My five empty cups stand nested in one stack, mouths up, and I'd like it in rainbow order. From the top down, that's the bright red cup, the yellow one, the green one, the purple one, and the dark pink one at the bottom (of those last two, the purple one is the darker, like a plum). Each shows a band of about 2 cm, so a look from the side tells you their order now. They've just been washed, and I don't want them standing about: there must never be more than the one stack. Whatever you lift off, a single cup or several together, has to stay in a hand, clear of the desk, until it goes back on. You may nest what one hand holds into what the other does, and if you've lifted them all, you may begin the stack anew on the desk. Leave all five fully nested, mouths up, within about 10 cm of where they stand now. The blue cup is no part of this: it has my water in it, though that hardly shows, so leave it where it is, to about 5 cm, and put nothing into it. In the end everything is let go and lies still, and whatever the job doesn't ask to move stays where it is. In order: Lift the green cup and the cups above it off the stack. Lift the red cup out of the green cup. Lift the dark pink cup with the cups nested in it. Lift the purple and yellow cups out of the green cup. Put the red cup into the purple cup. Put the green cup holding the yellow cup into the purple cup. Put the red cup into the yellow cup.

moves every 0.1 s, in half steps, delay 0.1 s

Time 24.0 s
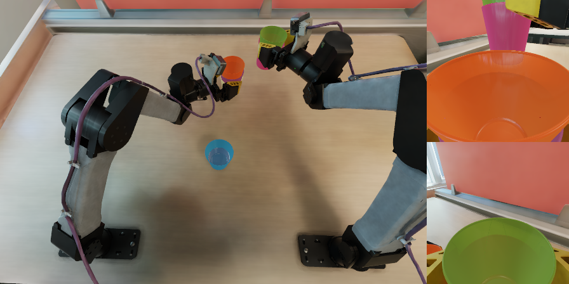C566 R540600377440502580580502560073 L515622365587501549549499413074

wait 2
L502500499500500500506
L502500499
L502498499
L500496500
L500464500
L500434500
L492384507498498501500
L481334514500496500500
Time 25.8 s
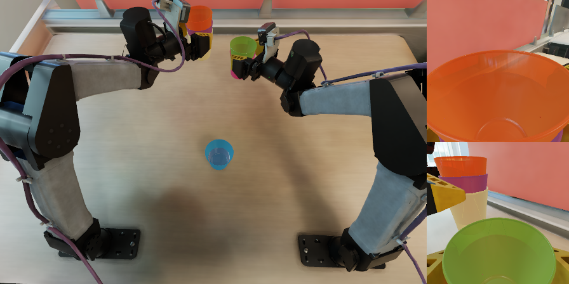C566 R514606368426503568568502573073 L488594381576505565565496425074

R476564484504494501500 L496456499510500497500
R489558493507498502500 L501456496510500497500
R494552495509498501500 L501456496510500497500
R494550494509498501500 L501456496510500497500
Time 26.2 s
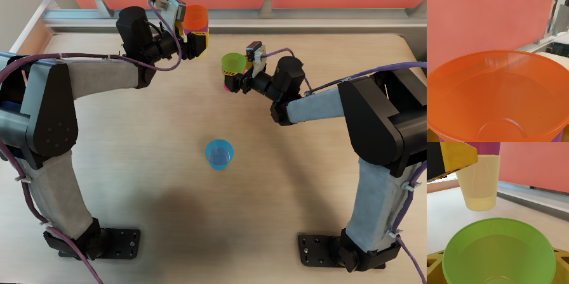C566 R512617367425505566567503575073 L487594381575505566566496425074

R496534493509498501500 L501456496510500497500
R496520493509498501500 L501456496510500497500
R496506493509498501500 L501456496510500497500
R496500493509498501500 L501458496508500498500
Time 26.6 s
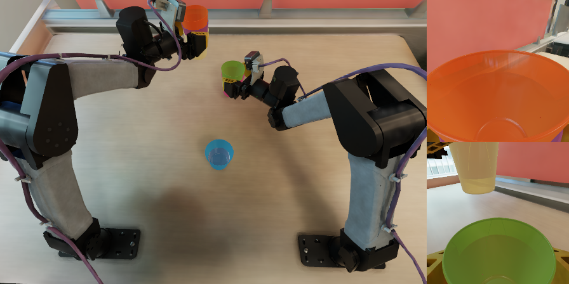C566 R512622367425504566567503575073 L487594381575505566566496425074

R496502493506498500500 L501458497508500498500
R496506493 L501462497508500498500
R496508493 L500474500
R496508493 L503488501
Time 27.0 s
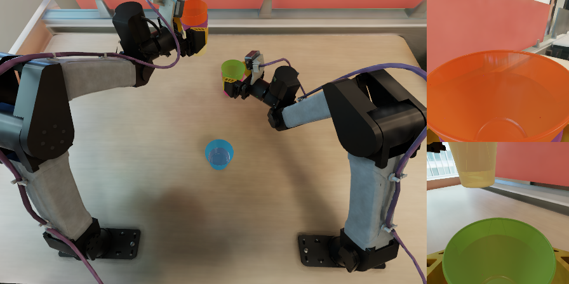C566 R512621367425503566567502575073 L487589381575503566566498425074

R496508493 L503496503
R494506495 L501496504
R494502495 L501498504
R495500497 L501500502
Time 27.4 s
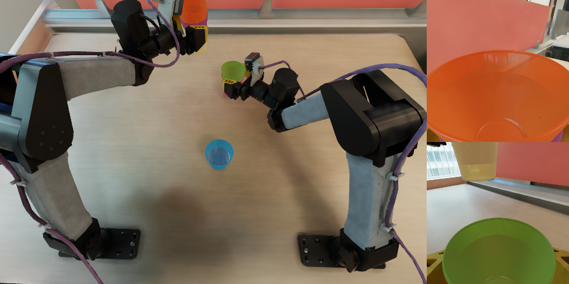C566 R511622366425502566566502575073 L487588381575502566566498425074

L501506502
L501506502
L501506502
L500506500
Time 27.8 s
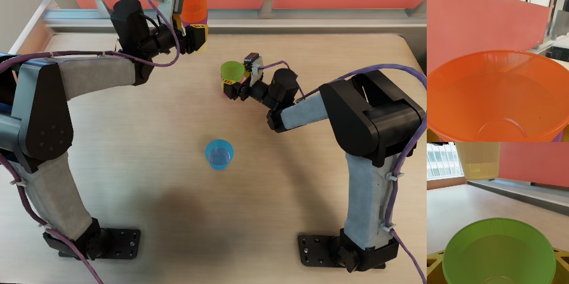C566 R511622366425502566566501575073 L487588381575502566566499425074

L500506500
L500506500
L500506500
L500506500
L500506500
L502506499
L500506500
L500506500
L500506500
L500506500
L500506500
R502500499500502500520 L500506500
R503500501500502500520 L500506500
R517490493500502500512 L500506500
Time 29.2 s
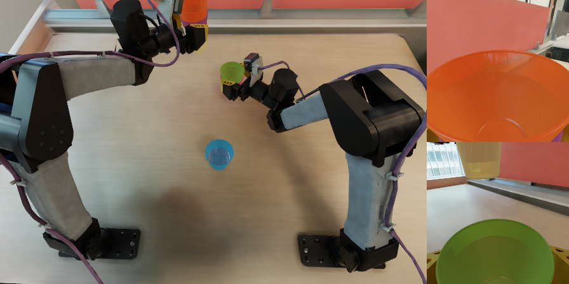C566 R511622366425502566566501575092 L487588381575501566566499425074

R531480486 L500504500
R551466469 L524504490498504501500
R565436459 L550504478498510501500
R579414452512500505500 L589504456498518501500
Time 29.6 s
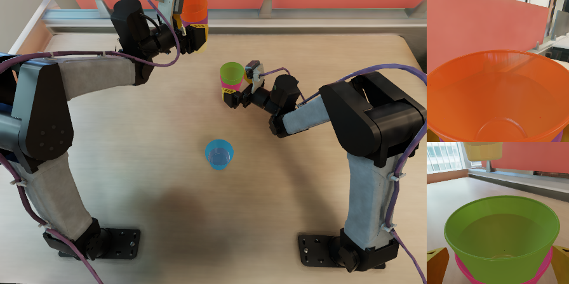C566 R516627360425509565566505575092 L489588380576501565565499424074

R580408448516500505500 L615504439498524501500
R570428443514498506500 L618504434498524501500
R563448441512498505500 L606504436498522501500
R546456452511498503500 L570522455498516501500
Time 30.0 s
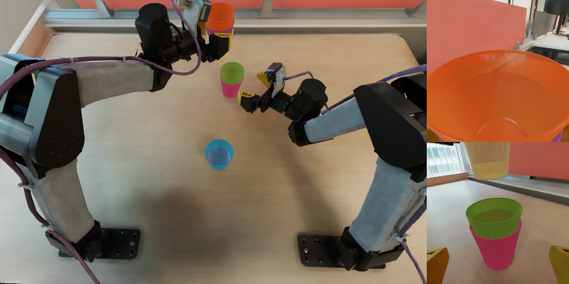C566 R528621351425506566566504575092 L509588369585501553553499415074

R535454464511498503500 L542542472499510503500
R519450481514498504500 L515576489
R512452490514498504500 L504614499
R510458497511500503500 L501638502493500504500
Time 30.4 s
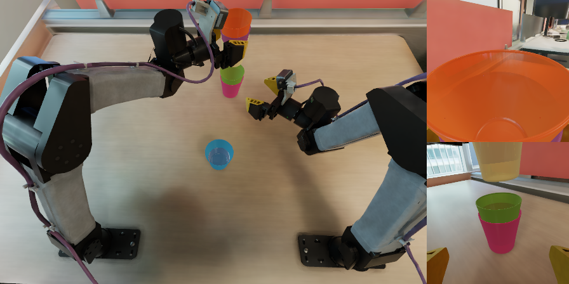C566 R531620347424505565565504575092 L515591365587499549549500413074

R510462497509500501500 L499638503493500504500
R510466499507502502500 L497600499
R510466499507502502500 L497564499
R509470501507502502500 L497534499
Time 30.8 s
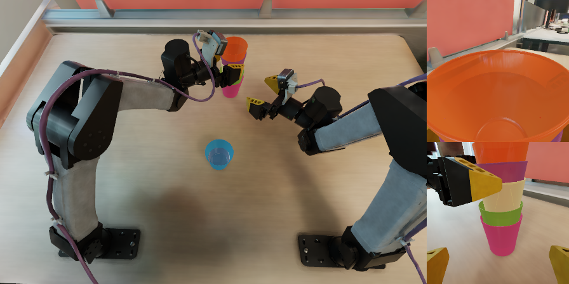C566 R531617346424503565565502576092 L515608365587503549549498413074

R506482500 L497524499
R502494499 L497528499
L497534499
L497536499
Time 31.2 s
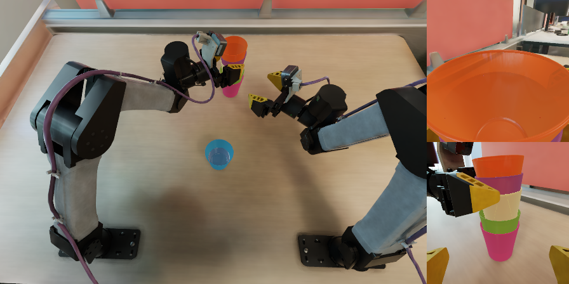C566 R532615347425501566566501575092 L515606366587499549549500413074

L497538499495500504500
L497536499495500504500
L497528499
L497514499
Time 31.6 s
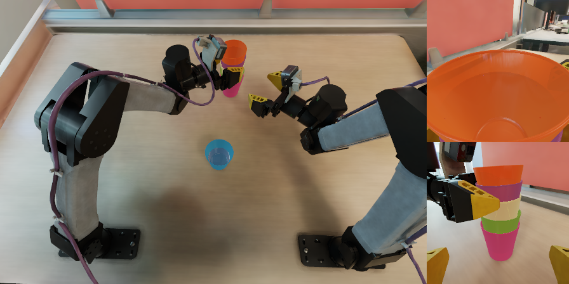C566 R532615347425501566566501575092 L515611365587502549549498413074

hold
hold
hold
L500496500500500500520
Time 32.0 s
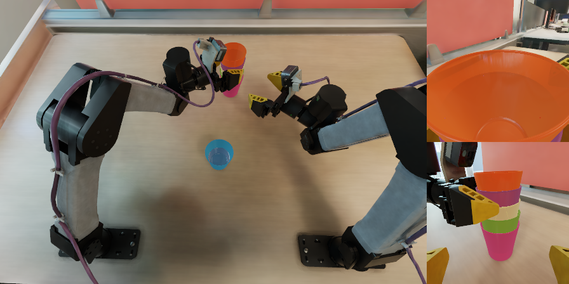C566 R532615347425501566566501575092 L515611365587502549549498413074

L500492500500500500520
L500482500500500500513
L500474500
L500466500
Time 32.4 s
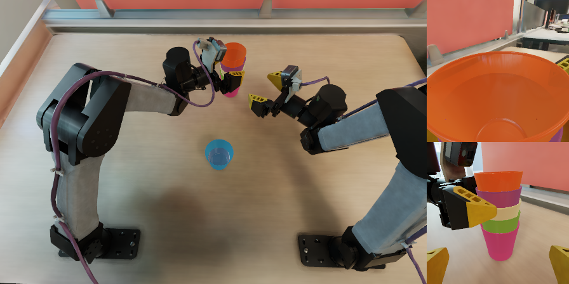C566 R532615347425501566566501575092 L515611365587502549549499413092

L500456500
L500458500
L500458500
L500456500
L500456500
L500456500
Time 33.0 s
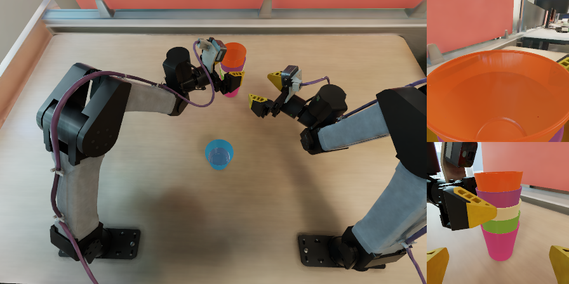C566 R532615347425501566566501575092 L515611365587503549549498413092

L498458501
L501470502
L501488502
L501502504
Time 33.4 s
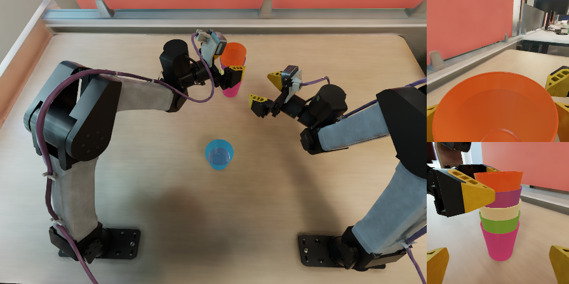C566 R532615347425501566566501575092 L515605365587501549549499413092

L501506502
hold
hold
hold
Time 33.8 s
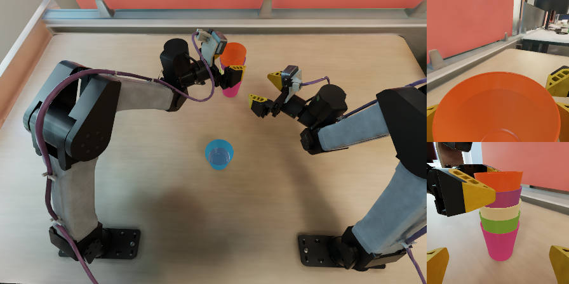C566 R532615347425501566566501575092 L515605365587502549549498413092

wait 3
L500502500500500500477
L501502502500500500477
L501502502500500500487
hold
